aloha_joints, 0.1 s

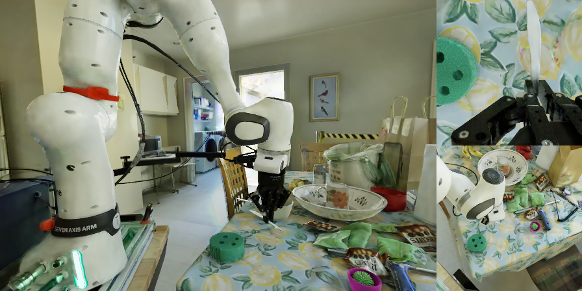R joints 9 11 3 -145 20 154 68, 443 116 86, -2 14 -99, 96 28 2, 8. Camera 264 -482 355, 6 99 -8, 100 -7 -4
[0.164, 0.189, 0.057, -2.523, 0.354, 2.691, 1.190, 0.10]

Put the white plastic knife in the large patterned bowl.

[0.179, 0.191, 0.052, -2.432, 0.320, 2.629, 1.223, 0.01]
